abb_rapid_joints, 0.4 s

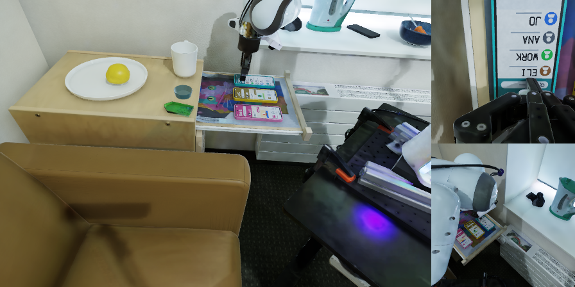R joints -21 50 15 -105 -23 153 -33, 616 -53 -15, 0 2 -100, -65 76 1, 0. Camera 99 624 490, 47 -51 -72, -69 -72 6
MoveAbsJ [-21.0,49.6,14.8,-105.3,-22.8,152.6,-32.9], vmax, fine, tool0;
g_MoveTo 0.0;

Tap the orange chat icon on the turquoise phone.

MoveAbsJ [-22.4,46.9,15.4,-107.0,-22.6,150.3,-34.7], vmax, fine, tool0;
